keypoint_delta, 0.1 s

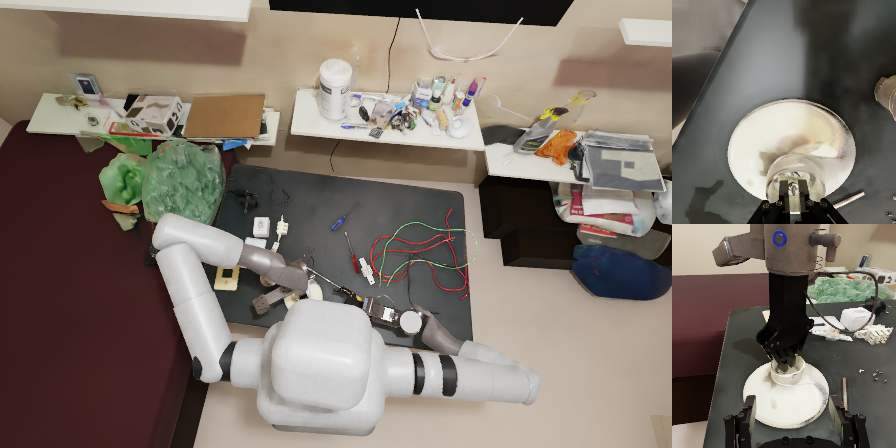R 12 1138 168, -94 21 28, 29 0 96, 70. L -97 1177 197, 0 100 -1, -48 1 88, 8. Camera 1238, 2 93 36, 100 -2 0

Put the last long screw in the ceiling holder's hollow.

R500500500499500495501500504 L500500500493500513507500487
